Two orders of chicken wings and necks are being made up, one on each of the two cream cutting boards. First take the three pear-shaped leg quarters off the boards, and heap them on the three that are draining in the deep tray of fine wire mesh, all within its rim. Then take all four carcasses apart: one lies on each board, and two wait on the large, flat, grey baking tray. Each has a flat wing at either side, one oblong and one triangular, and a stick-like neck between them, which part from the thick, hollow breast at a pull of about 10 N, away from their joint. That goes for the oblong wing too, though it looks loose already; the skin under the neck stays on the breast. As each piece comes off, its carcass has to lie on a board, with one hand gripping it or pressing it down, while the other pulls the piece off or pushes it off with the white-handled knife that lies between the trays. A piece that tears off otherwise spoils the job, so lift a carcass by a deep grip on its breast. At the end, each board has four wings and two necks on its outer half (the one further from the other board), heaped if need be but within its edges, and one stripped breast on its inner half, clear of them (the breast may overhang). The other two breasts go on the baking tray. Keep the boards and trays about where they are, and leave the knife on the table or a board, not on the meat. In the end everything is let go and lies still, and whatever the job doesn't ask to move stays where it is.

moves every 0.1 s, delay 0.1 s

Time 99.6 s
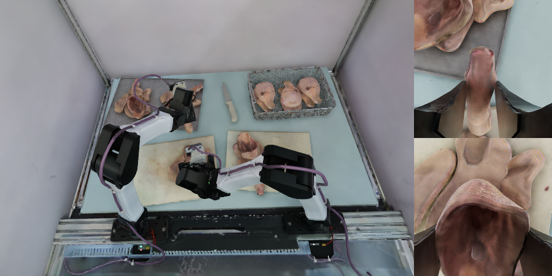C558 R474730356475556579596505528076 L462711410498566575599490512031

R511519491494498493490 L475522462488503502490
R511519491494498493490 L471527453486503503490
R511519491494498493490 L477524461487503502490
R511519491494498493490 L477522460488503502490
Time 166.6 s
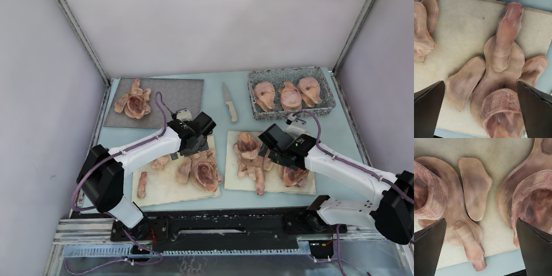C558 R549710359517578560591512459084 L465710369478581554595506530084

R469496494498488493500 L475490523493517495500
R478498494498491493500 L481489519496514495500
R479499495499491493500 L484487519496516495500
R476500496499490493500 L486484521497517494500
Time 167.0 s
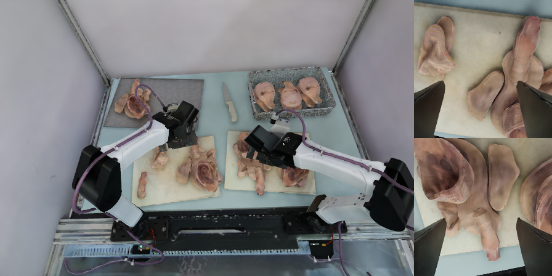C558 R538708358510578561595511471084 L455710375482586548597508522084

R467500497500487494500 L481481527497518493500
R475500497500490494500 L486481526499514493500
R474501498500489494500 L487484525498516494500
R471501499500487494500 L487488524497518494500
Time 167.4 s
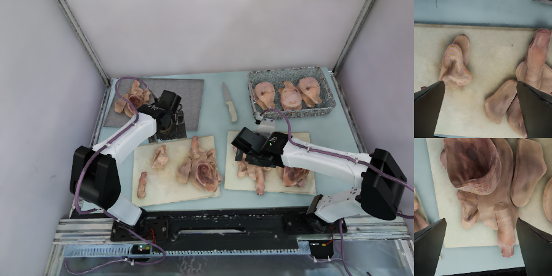C558 R527708358503578562598510482084 L446706382489588547599506513084

R462503499500484494500 L480489528495518494500
R470504498500487495500 L482491521496514495500
R469505497500486496500 L495492511497513496500
R467506496499486496500 L506495501498511496500
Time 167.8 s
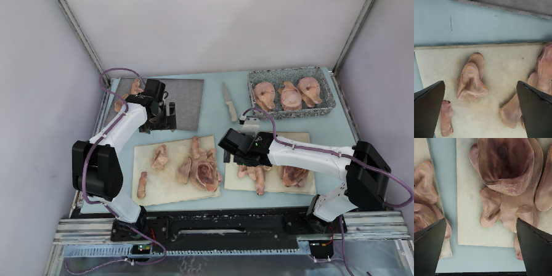C558 R516708359497578563599508494084 L438704390493589544600505505084

R459507496499483496500 L509496498498509496500
R467507496499486496500 L509496500499507496500
R467509495499485496500 L509495501500506496500
R466509495499485496500 L509494502501506496500
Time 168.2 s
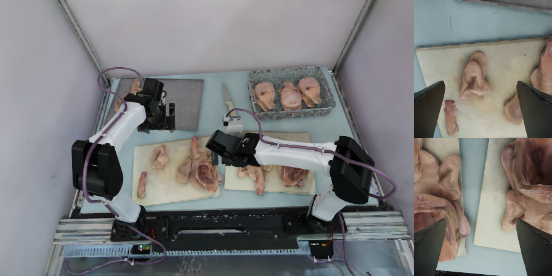C558 R504709359490578562599507507084 L439705389496590542600504501084

R459509496499483496500 L507495502501505496500
R466509495499485497500 L505496501501503497500
R472509494499486497500 L503497501
R477507494499488497500 L501498501
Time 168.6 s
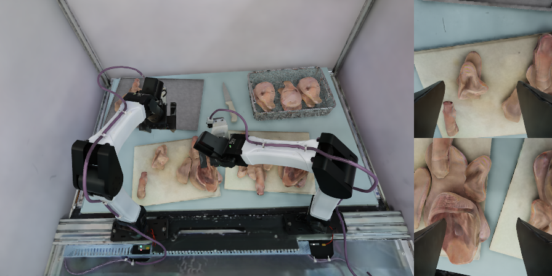C558 R494711360483578561598507519084 L441704389500590543600501497084

R477506495499489497500 L500498501
R478507494499490497500 L499498501
R484508493499491496500 L499498501
R488507493499492496500 L499498501
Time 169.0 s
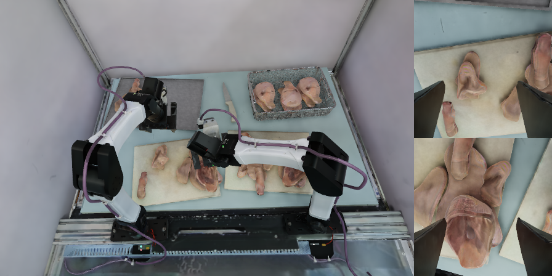C558 R486712360478577559596507527084 L441704389501590543600501496084

R489506493499493496500 L499498501
R490506494499493497500 L499498501
R490506494499494497500 L499498501
R491507493498494497500 L499498501
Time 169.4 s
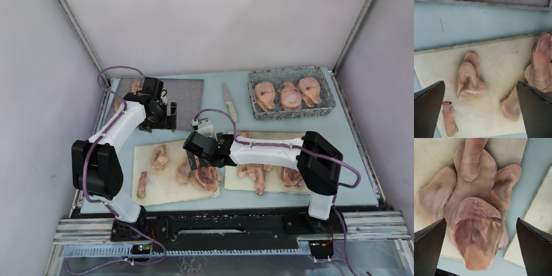C558 R483712360476577559595507531084 L441704389501590543600501496084

R493506493498495497500 L499498501
R495506493499495497500
R498506493499496497500
R499506493499497497500
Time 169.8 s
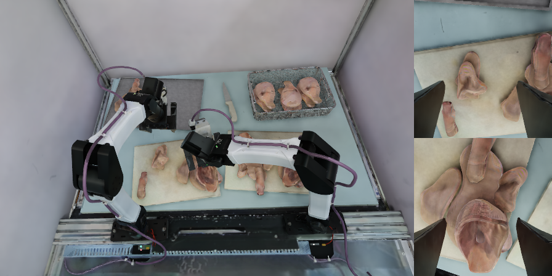C558 R481712360474577558594507533084 L441704389501590543600501496084

R500506493499497497500
R500506493499497496500
R501506493499498497500
R502505495499499497500
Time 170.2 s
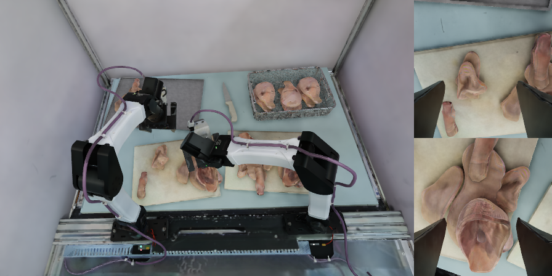C558 R480713359474578557593506535084 L441703389501590543600501496084

R503502498
R504501499
R504501500
R503501500
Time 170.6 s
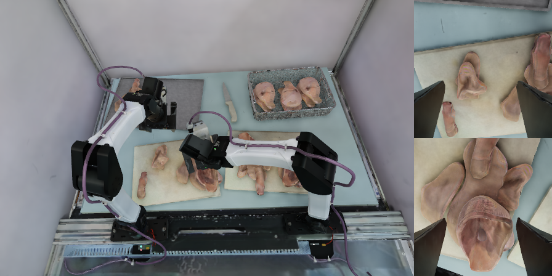C558 R481713358474578557593505536084 L441703389501590543600500496084

hold
hold
hold
hold
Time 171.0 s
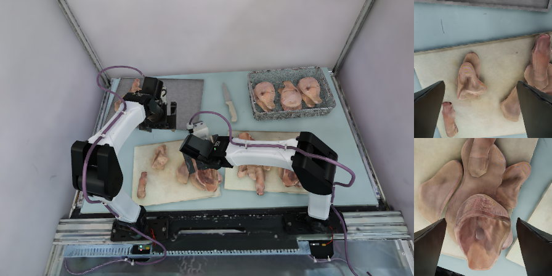C558 R481714358475579556593504536084 L441703389501590543600500496084

R501515500
R501527499
R501529498
R504533495499500499500
R503528494
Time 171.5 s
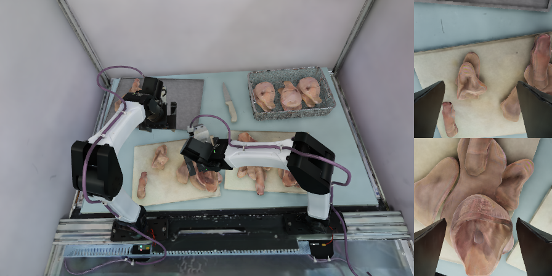C558 R482720358477580555593502536084 L441703389501590543600500496084

R501524494499499501500
R502523493
R503523493499500499500
R505522492
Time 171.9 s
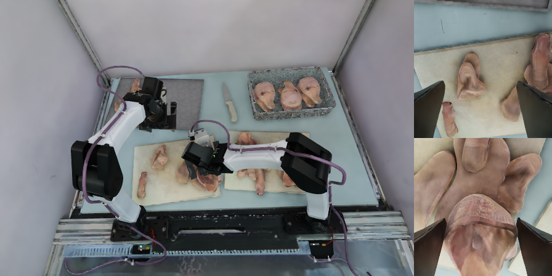C558 R482725357475580555593504536084 L441703389501590543600500496084

R506520492498500498500
R506517494504500500500
R505514497510501503500
R505513497516501505500
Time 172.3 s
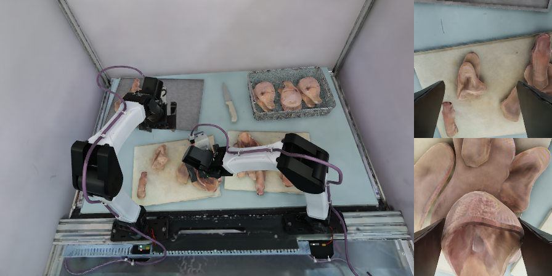C558 R482729355475579555593503538084 L441703389501590543600500496084

R504507502520502507500
R503502505521502508500
R502502506521502509500
R502503506516502507500
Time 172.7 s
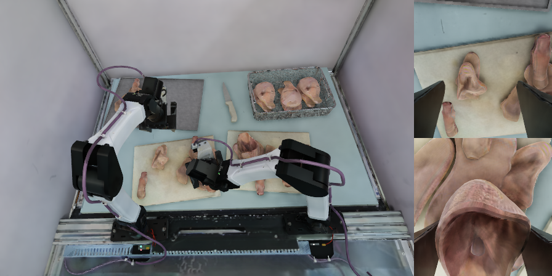C558 R482731354471567568592501539084 L441703389501590543600500496084

R502503505510502505500
R503503504505502503500
R503504503503502502500
R504505503503502502500
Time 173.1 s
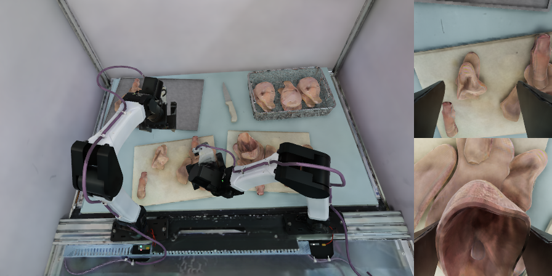C558 R482730355469561573592501538084 L441703389501590543600500496084

R504505503502501501500
R504505502
R504505501
R504505500
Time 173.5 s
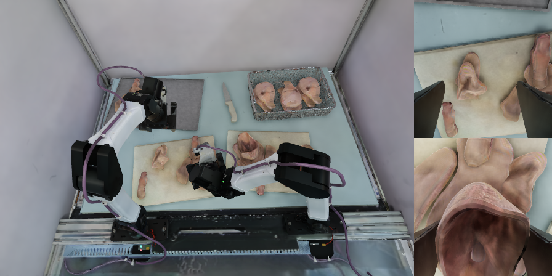C558 R482730356468559574592503538084 L441703389501590543600500496084

R504505500
R504505500
R504505499
R504505498
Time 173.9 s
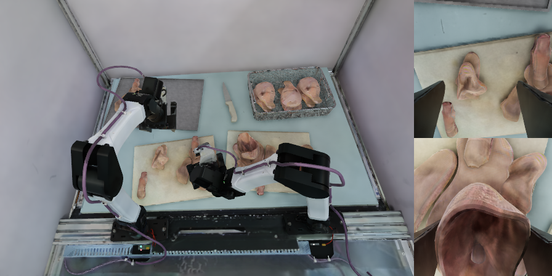C558 R482730356467558575593503538084 L441703389501590543600500496084

R504504498
R505508496498499497470 L514507499500498500500
R507511493497498495470 L527515498500496500500
R508514490496497494474 L537521498499495500500
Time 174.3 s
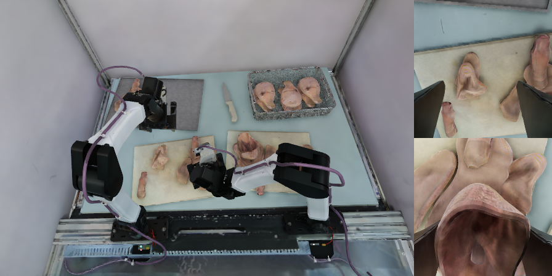C558 R482730356467558575593503538080 L442703389501590544600500498084

R510517488494497492476 L544528496498494501479
R512521486493496491477 L541535495497492502479
R513523484492495490478 L538536495497491502484
R513523484492495490478 L535536496498490502500
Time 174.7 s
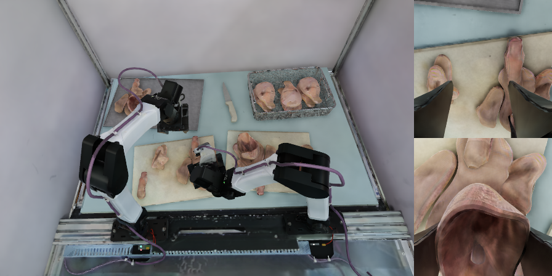C558 R482730356467557575593503538077 L458709389501590544600499500063

R513523484492495490490 L534536497498489502500
R514523484492495490490 L531536497498490502500
R514523484493495490490 L522528498499491502500
R514523484493495490490 L514526500500494502500
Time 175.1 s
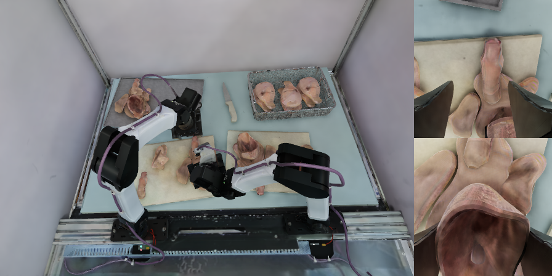C558 R482730356467557575593503538076 L467717387498590543600499507063

R514523484493495489490 L509524502501495502500
R514523484492495489490 L505526502500497503500
R514523485492495489490 L502526498499498504500
R514523484492495489490 L499527495498499504500
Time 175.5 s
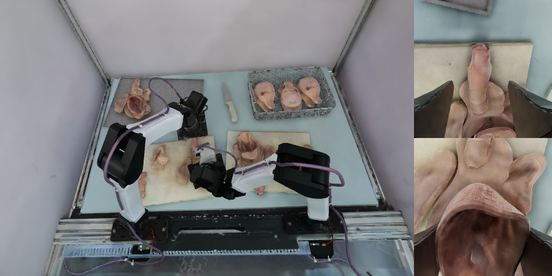C558 R482730356467557575593503538076 L470720389498590544599497511063

R514523484492495489490 L499525494498499504500
R514523484492495489490 L499524494498500504500
R514523485492495489490 L498524494498500504500
R514523484492495489490 L498525494498500504500
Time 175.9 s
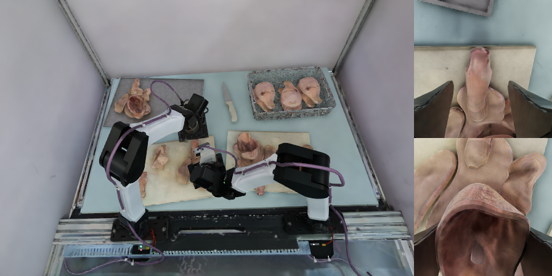C558 R482730356467557575593503538076 L471724389498589545599497512063

R514523484492495489490 L498525494497500504500
R514523484492495489490 L498523494497500504500
R514523484492495489490 L498521493497500504500
R514523484492495489490 L498517492497500504500
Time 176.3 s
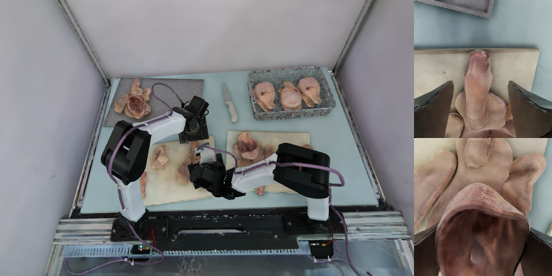C558 R482730356467557575593503538076 L471726390498589545599497512063

R514523484492495489490 L498516492497500504500
R514523484492495489490 L497515492497500505500
R514523484492495489490 L497515492497500505500
R514523484492495489490 L497514492497500504500
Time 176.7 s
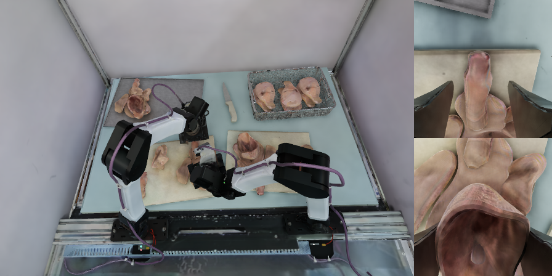C558 R482730356467557575593503538076 L471728389497590544599498512063

R514523485492495489490 L497509494498500503500
R514523484492495489490 L498503498
R514523484492495489490
R514523484492495489490
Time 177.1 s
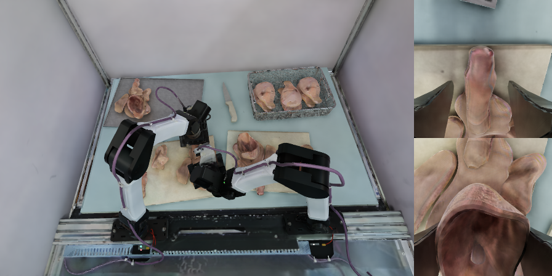C558 R482730356467557575593503538076 L470731387495590542599501511063

R514523484492495489490
R514523484492495489490
R514523485492495489490 L500499500500501500460
R514523484492495489490 L501499500500501500460
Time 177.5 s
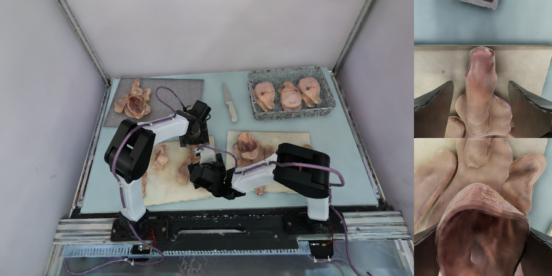C558 R482730356467557575593503538076 L470731387494590543599501512057

R514523484492495489490 L501499500500500500461
R514523484492496489490 L500499500500500500481
R514523484492496489490 L500499500500500500481
R514523484492495489490 L500499500500500500481
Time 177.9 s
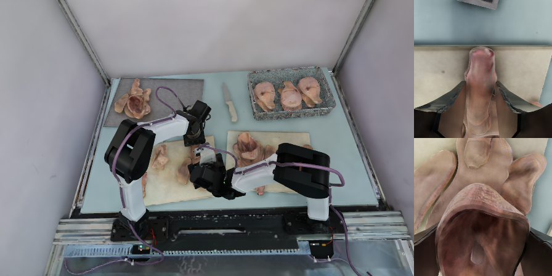C558 R482730356467557575593503538076 L470731387494590543599501512031

R514523484492495489490
R514524483492495489490 L501491516507498499490
R514525481491494489490 L501484532513496498490
R515528476490493488490 L500473550521493496490
R515531472488491487490 L500462569529490495490
R516533468487490486490 L495443593541485493490
R517536465486489485490 L490424618553479491490
R515526479490494488490 L493432599545483491490
R513517493495498492490 L497457549524492495490
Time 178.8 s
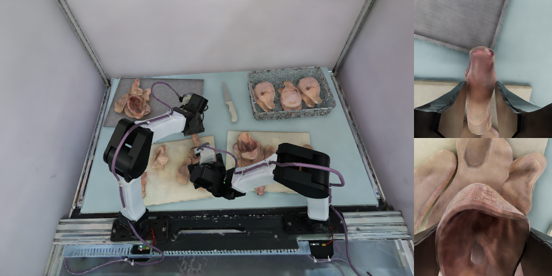C558 R482730356467557575593503538076 L468719410490572568597491524031

R513517493495498491490 L502481513508498498490
R513518492495498491490 L503489503503500499490
R512518490494497491490 L503489503503500499490
R512518490494497491490 L502489504503500499490
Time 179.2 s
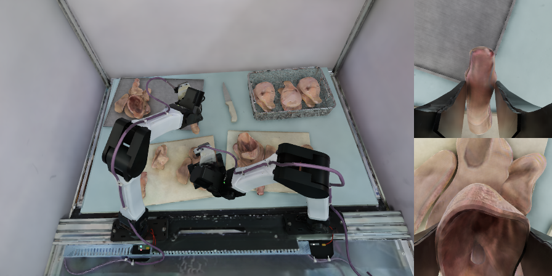C558 R482730356467557575593503538076 L467717413489569571596489525031

R513518491494497491490 L501489504503500499490
R513518491494497491490 L501489504503500499490
R513518491494497491490 L501489504503500499490
R512518490494497491490 L502489504503500499490
R512518490494497491490 L501490504503500499490
R512518490494497491490 L501490504503500499490
R512518490494497491490 L501491503
R512518490494497491490 L501492503
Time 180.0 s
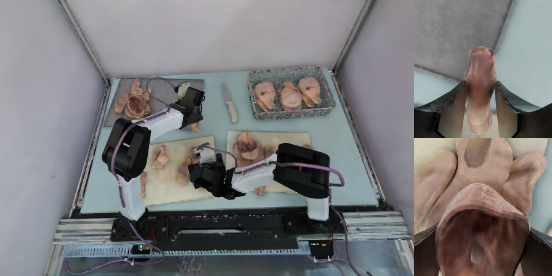C558 R482730356467557575593503538076 L467716413489569572596489525031

R512518490494497491490 L501492503
R513518490494497491490 L501495502
R513518490494497491490 L501497502
R512518491494497491490
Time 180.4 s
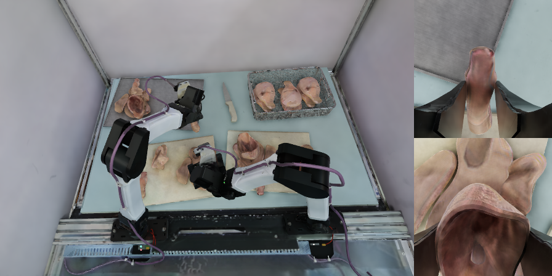C558 R482730356467557575593503538076 L468714413490568573596488525031

R513518491494497491490
R513518490494497491490
R512518490494497491490 L490499490498500500490
R512518490494497491490 L479498479495499500490
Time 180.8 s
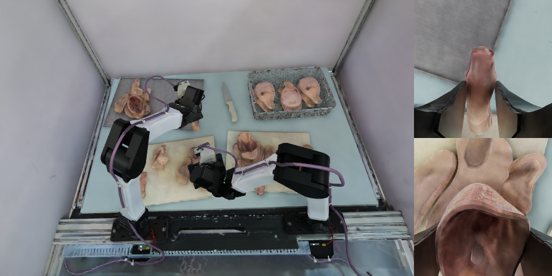C558 R482730356467557575593503538076 L468714414490567573596487525031

R512518490494497491490 L471497469493499501490
R513518490494497491490 L464501461490499501490
R512518490494497491490 L460509457487499502490
R513518491494497491490 L461516455484499502490
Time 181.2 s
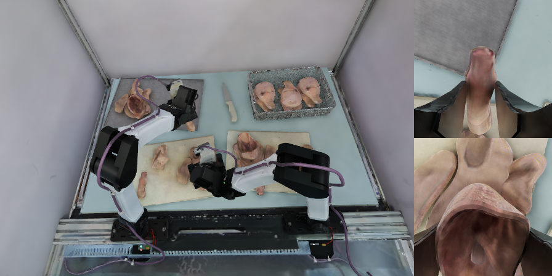C558 R482730356467557575593503538076 L462707408489566574595485527031

R512518490494497491490 L462519453483500503490
R513518490494497491490 L463519452482500503490
R512518490494497491490 L464518451482501502490
R513518491494497491490 L463518451482501502490
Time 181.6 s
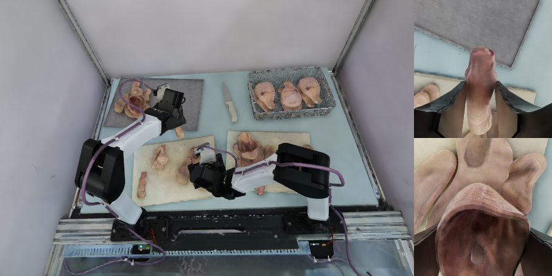C558 R482730356467557575593503538076 L450705398487571569594488531031

R513518491494497491490 L463518450482501502490
R512518490494497491490 L464519450482501502490
R512518490494497491490 L464525451481501502490
R512518490494497491490 L462530453480501501490
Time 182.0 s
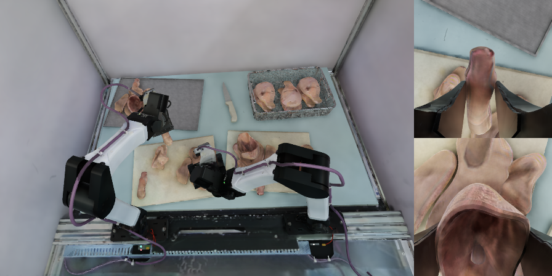C558 R482730356467557575593503538076 L440703389485575565594490533031

R513518490494497491490 L463534456479501501490
R512518490494497491490 L464542462479501501490
R512518490494497491490 L468547469480502500490
R513518490494497491490 L471551473481503499490
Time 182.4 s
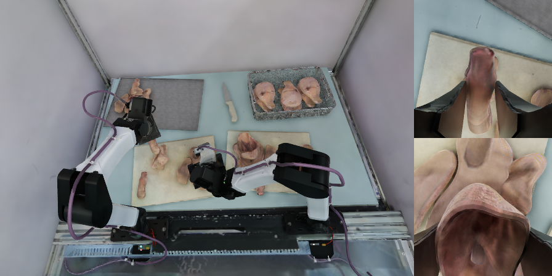C558 R482730356467557575593503538076 L428707382482581556593495537031

R513518491494497491490 L476552479483503498490
R513518490494497491490 L483551485485503498490
R513518490494497491490 L489548488486503498490
R512518490494497491490 L493543489488503497490
